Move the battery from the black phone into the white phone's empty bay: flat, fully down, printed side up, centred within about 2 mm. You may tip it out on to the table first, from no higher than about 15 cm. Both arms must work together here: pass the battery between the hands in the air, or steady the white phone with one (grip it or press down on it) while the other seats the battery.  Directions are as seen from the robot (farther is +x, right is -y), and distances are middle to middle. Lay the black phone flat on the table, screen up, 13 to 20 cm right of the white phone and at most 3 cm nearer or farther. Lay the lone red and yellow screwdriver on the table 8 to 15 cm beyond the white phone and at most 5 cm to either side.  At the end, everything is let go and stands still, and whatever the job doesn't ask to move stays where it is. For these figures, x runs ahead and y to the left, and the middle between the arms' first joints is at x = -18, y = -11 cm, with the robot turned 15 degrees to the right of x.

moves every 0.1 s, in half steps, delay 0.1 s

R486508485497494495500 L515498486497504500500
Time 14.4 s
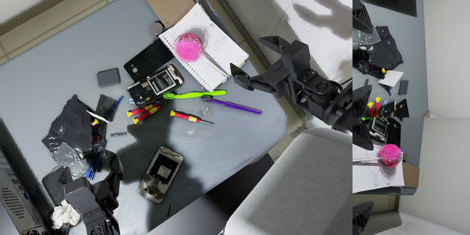C579 R544725338445554564575498566092e634679233 L447732272466558574591500542093e509681151

R476518470492488491500 L528494472496508499500
R452526446489476482500 L552488448491516498500e478452432
R434538427484466475500e497518581 L568484430487520496500e470432414
R421536421484462475491e480524595 L576484418483522498500
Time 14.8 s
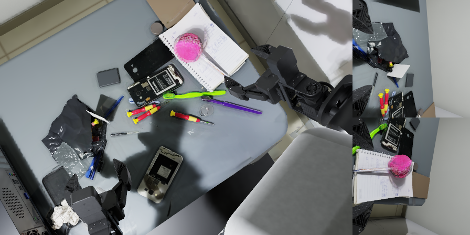C579 R538731329445565553566495575092e634681240 L455730265472561574594500535093e508675143

R422536422484462475491 L579482418484524497500
R425538425483466477468 L582482418484524497500
R428540430485468478472 L579482418486522498500
R430540435486468480461 L582482420484524497500
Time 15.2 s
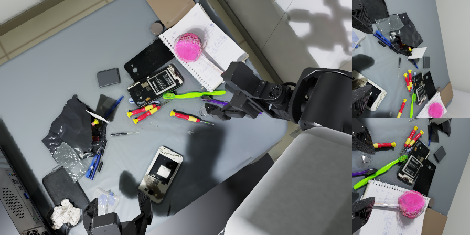C579 R525741313448580530545496589073e626686257 L471726249485569570598501519093e505658128

R434542436486468480474 L582484418484524497500e480384447
R449532452489476485484 L562486437489518498500
R463522464492484491494 L545494452490512496500
R482510481497492495500 L523496477496506499500
